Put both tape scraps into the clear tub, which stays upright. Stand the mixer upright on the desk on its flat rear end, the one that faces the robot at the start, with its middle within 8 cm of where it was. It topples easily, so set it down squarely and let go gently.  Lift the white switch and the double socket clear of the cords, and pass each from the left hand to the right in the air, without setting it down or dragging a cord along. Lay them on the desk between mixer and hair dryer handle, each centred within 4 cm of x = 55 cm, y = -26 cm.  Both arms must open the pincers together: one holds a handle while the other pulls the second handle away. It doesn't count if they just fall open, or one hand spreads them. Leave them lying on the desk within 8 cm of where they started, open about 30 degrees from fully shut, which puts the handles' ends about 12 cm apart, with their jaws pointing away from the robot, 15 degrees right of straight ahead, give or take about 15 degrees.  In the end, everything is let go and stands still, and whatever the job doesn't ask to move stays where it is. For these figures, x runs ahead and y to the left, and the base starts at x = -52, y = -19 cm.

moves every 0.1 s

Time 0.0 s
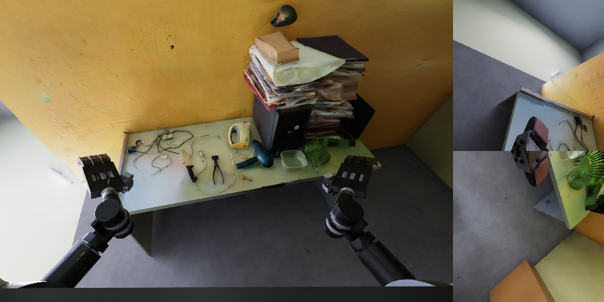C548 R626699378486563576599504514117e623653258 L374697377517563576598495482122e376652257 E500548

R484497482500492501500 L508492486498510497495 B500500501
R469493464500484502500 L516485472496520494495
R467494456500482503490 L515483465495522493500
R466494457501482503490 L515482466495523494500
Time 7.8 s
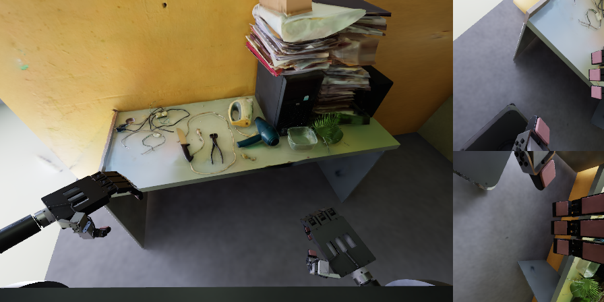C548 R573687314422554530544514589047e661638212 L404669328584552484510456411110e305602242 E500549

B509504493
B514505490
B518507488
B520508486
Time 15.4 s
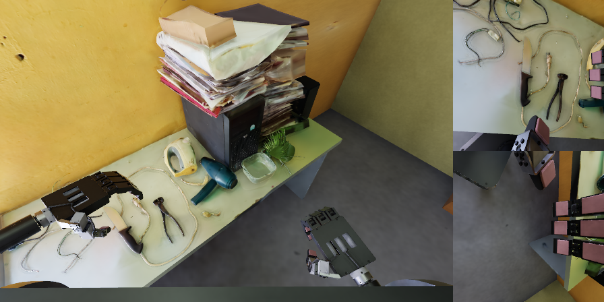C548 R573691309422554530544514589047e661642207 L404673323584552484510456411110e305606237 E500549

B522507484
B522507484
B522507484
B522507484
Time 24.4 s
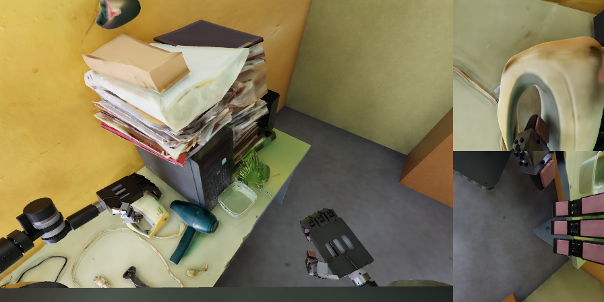C549 R571692314422555530544514589048e659642213 L408715359584552484510456411077e332636259 E500548

L500499500500499500489
L500499500500499500489
B500500500
L500500500
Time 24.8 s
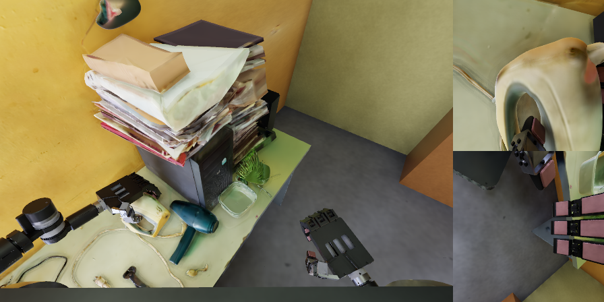C549 R571692314422555530544514589048e659642212 L408715359584552484510456411066e332636259 E500548

hold
hold
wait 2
L498490498
L495481496
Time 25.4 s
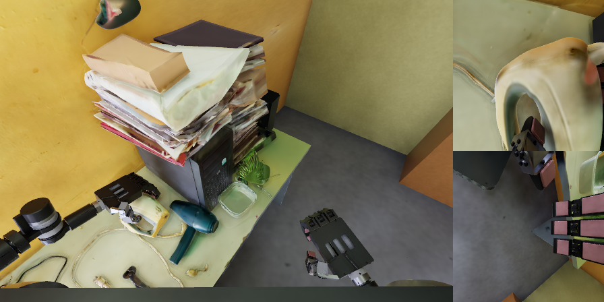C549 R571692314422555530544514589048e659642212 L407713358584552484511456411066e330635259 E500548

L493478496
L494478495500501500500
L496487497
L498496501e499500497
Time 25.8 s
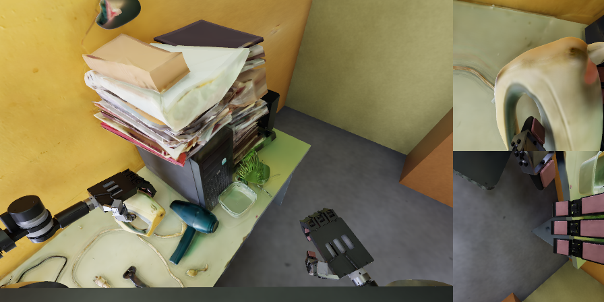C549 R571692314422555530544514589048e659642213 L405705356584551484510456411066e323628259 E500548

Le502503497
hold
hold
hold
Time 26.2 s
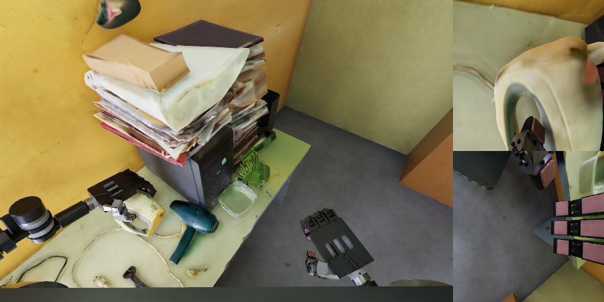C549 R571692314422555530544514589048e659642213 L405706356584552484510456411066e324629259 E500548

hold
hold
hold
hold
L500497500502500504500
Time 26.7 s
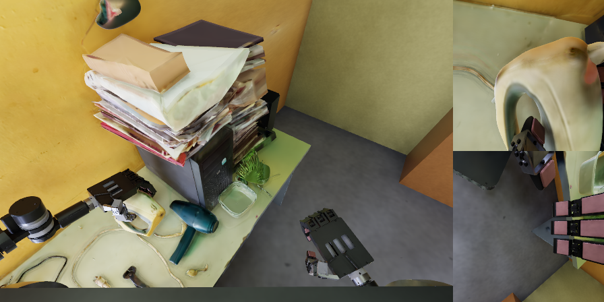C549 R571692314422555530544514589048e659642213 L405705356584553484511456411066e323628259 E500548

L500494501503499507500
L500493502504499509500
L500493502504500509500
L501493501502499508500
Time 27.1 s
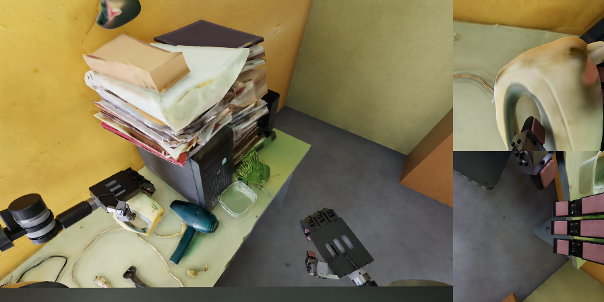C549 R571692314422555530544514589048e659642213 L405704357577563488516464408066e320623263 E500548

L501492502502498508500
L502492501502499508500
L502493501504499509500
L502493501504499509500
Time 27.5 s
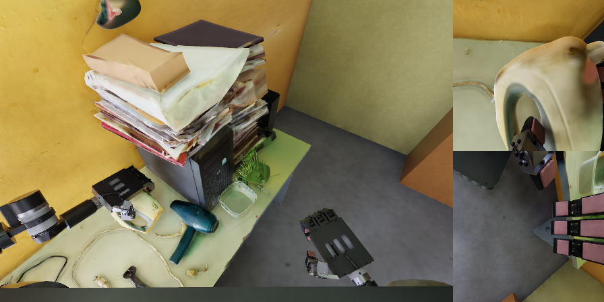C549 R571692314422555530544514589048e659642213 L404700358566575494524472407066e321623265 E500548

L502493501504499510500
L501491503505499513500
L501490503506499516500
L502489503507499517500e518516502
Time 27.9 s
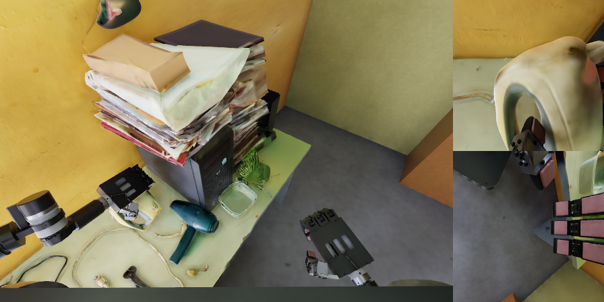C549 R571692314422555530544514589048e659642212 L404697359551586500529483406066e324624269 E500548

L503490503508498517500e521519501
L504494500507497516500
L503493503507499517500
L503495503508499520500
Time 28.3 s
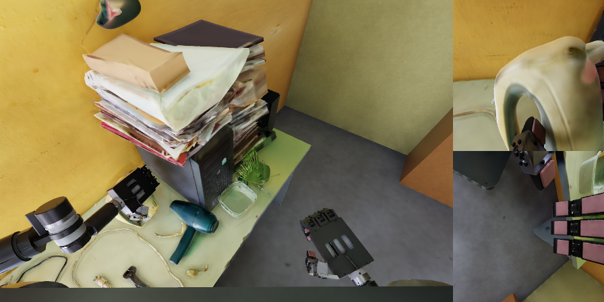C549 R571692314422555530544514589048e659641213 L404694360521597514534506406066e335632271 E500548

L502496504510498523500
L504500504514497520500
R500497500 L503500500507498512500
Re494476509 L503502497498500505500e518484491
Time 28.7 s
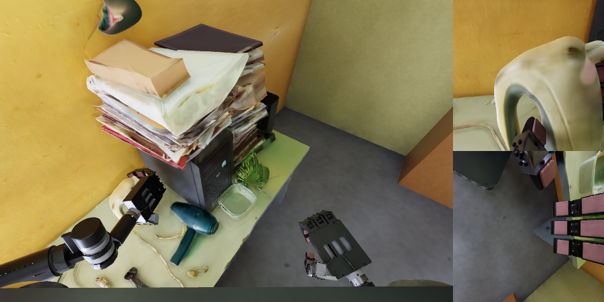C548 R574692314421554529543514589048e661638214 L407694360499596527535526410066e350636270 E500548

Re493472511 L501496500496501505500e514474494
R500502500e491473511 L500498502504499513500e534486485
R500503500e490474511 L500497502502499513500e534485487
R499505500e489474513 L504500498500499512500e535482489
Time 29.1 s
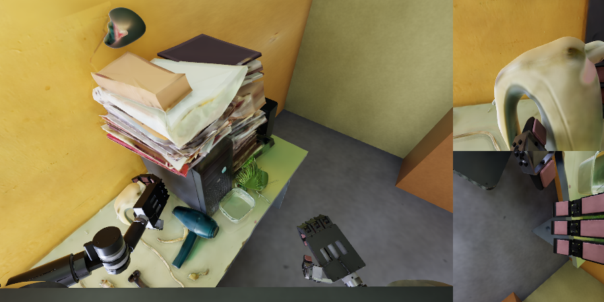C549 R574705311422555530544514589048e660645213 L407709358488595530532532411066e359647263 E500548

R499506500e491482510 L500499502503498516500e539491489
R499507500e491484510 L503501500503499515500e541492489
R499507500 L502499501503499513500
R499508500 L501500501503499509500
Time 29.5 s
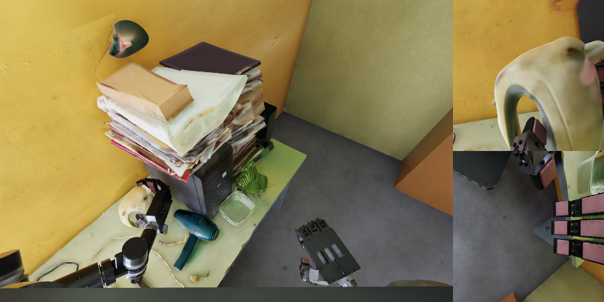C548 R572713314422555530544514589048e655647218 L405717363467588535525544414066e373653264 E500548

R500510500 L501501500503500507500
R500508500 L501500501502500506500
R500505500 L501500501502499506500
R500503500 L500500501503499506500e521505488
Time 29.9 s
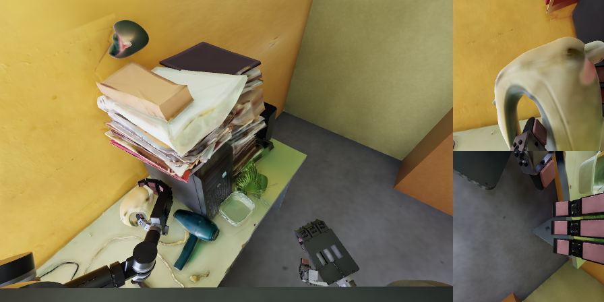C548 R572715314422555530544514589048e654647219 L405718364458583538522550416066e380655262 E500548

L501501500502500506500e522505486
L500502499502499506500
L500500501502499506500
L501499501501500504500
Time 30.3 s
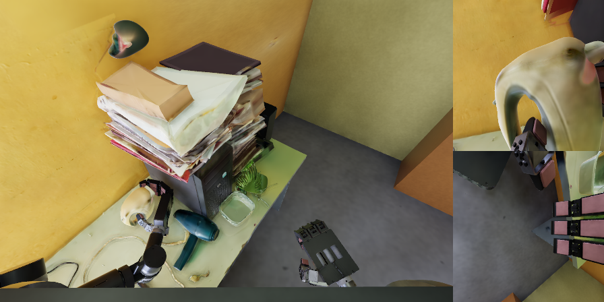C548 R572715314422555530544514589048e654647219 L405718364452578539519553417066e387656260 E500548

Le506501495
Le504501494
hold
hold
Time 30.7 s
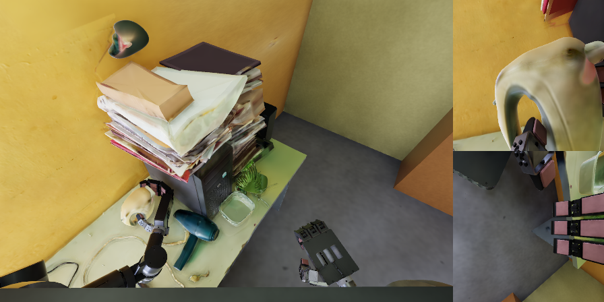C548 R572715314422555530544514589048e654647219 L406718364451578540518553417066e388656258 E500548

hold
hold
hold
hold
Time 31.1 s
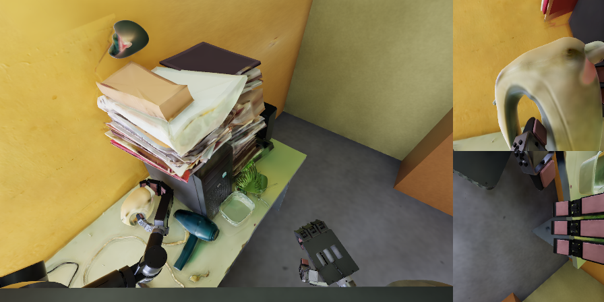C548 R572715314422555530544514589048e654647219 L405718364451578540518554417066e388656258 E500548

hold
L499504499498502500500
L498508498496504501500
L497507498496503501500
L498505499497502500500e506504479
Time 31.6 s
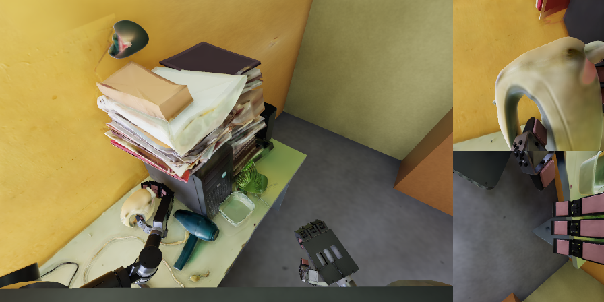C548 R572715314422555530544514589048e654647219 L405721364452579539514550415066e385656257 E500548

L499504499497502500500e516505469
L496507495496501500500
L498506497
L499505498
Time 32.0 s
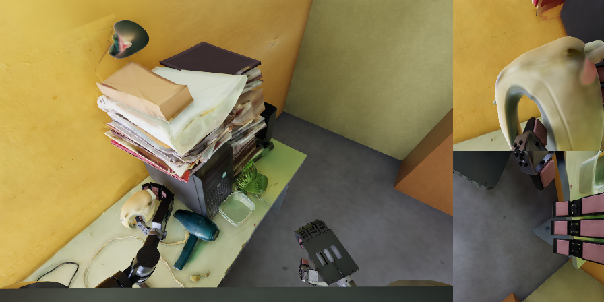C548 R572715314422555530544514589048e654647219 L405723363453580537512547412066e392658247 E500548

L500502500
L500502500
hold
Le507499496
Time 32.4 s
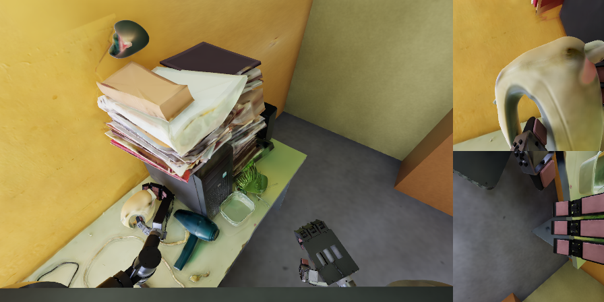C548 R572715314422555530544514589048e654647219 L405724363453580537511547413066e392658248 E500548

Le506499496
hold
hold
hold
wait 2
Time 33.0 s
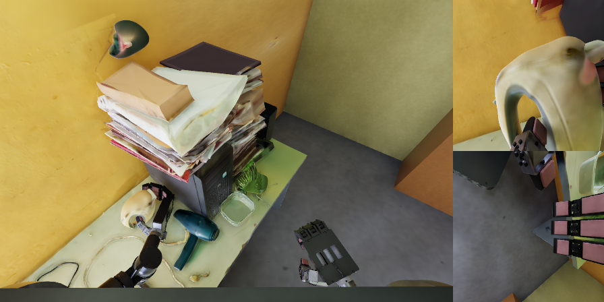C548 R572715314422555530544514589048e654647219 L405724363452580537511547413066e394658247 E500548

L499501499500500500511
L499501499500500500511
L499500499500500500514e510499492
L499499499500500500510e512499491
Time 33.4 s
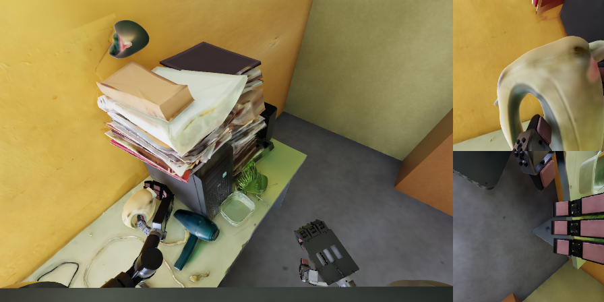C548 R572715314422555530544514589048e654647219 L404724363453580537511547413086e395657245 E500548

L499501497500500500514
L499500499500500500510
L508499493500500500514
L517499487500500500511e520498487
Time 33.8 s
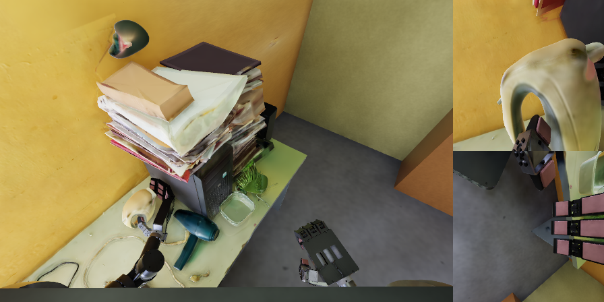C548 R572715314422555530544514589048e654647219 L405724362453580537511547413105e397657244 E500548

L520500485e524497485
L520501484
L522496483
L525492481
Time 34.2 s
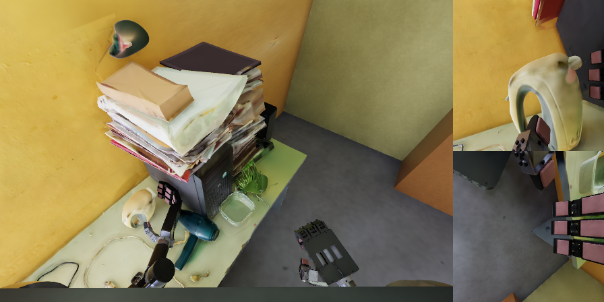C548 R572715314422555530544514589048e654647219 L416722354452579537511547413109e407656237 E500548

L528489479e526493476
L529486478e530490473
L517493485
L505499495
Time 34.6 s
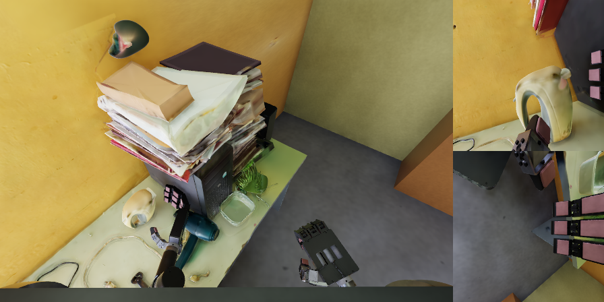C548 R572715314422555530544514589048e654647219 L424718348452580537511547413109e415654229 E500548

hold
hold
L507504494498501489500
L514507489496502478500
L514508486495501476483
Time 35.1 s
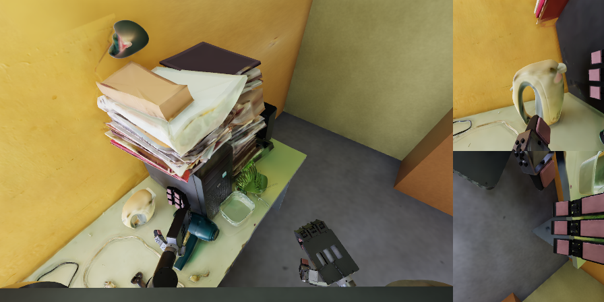C548 R572715314422555530544514589048e654647219 L429720345472590534519540411099e412654224 E500548

L513508486495501477483e493498477
L513507487495502477486e489499481
L513507487495502477484
L512508489495502477488
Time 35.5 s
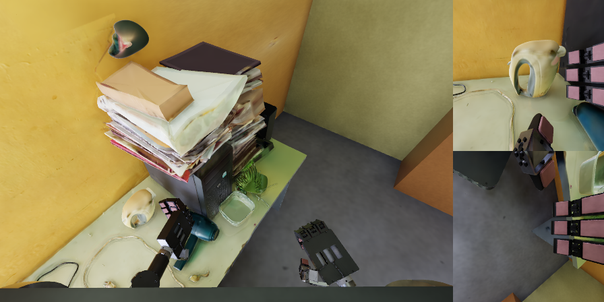C548 R572715314422555530544514589048e654647219 L435724340507596527529524407067e405654217 E500548

L511508490496502477484
L509507492496502477491
L507507495496502477487
L505506497496502479494
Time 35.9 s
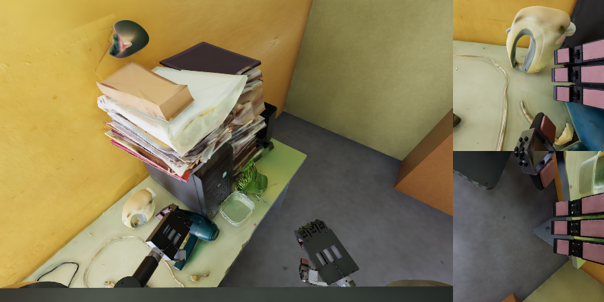C548 R572715314422555530544514589048e654647219 L439727336539590521533508406049e388657219 E500548

L503506499496502482490
L503506500497502482500
L501506501497502482500
L499506502497502483500
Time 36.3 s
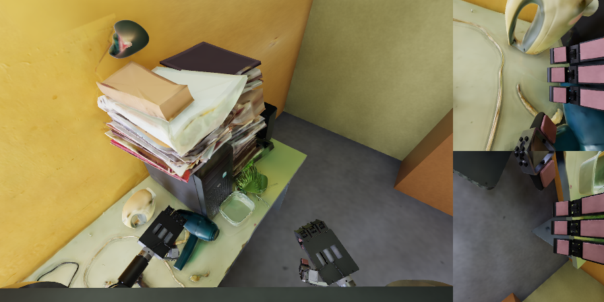C548 R572715314422555530544514589048e654647219 L442731335568572514530490405039e368657232 E500548

L500506503497502483500
L500506503497502484494
L500506503498502484494e494497517
L500506503498502483500e505501507
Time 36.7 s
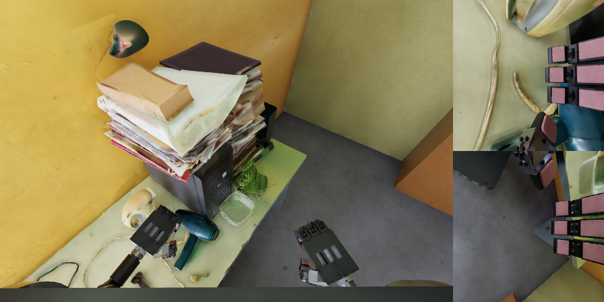C548 R572715314422555530544514589048e654647219 L442733336586551509523477405033e363655242 E500548

L500507502497502484500
L500512502498501490500
L500516501499500495500
L501516500499500496500
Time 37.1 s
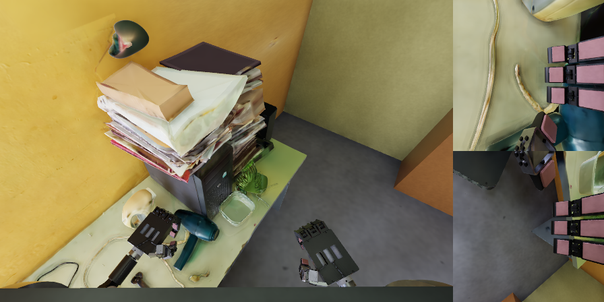C548 R572715314422555530544514589048e654647219 L442738337592537507518471406033e370657243 E500548

L500516500500501497500
L501510500
L501503500
hold
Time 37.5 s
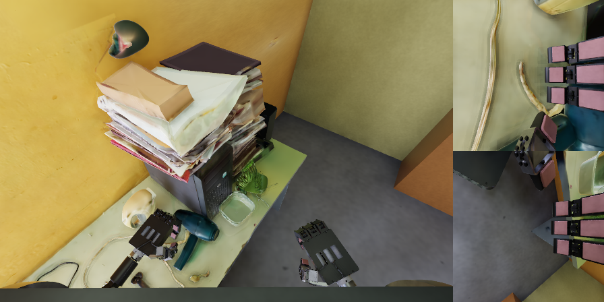C548 R572715314422555530544514589048e654647219 L442742337593536506517471406033e378658243 E500548

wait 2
L500503500
L499508499
L499510499500501500500
L499509500
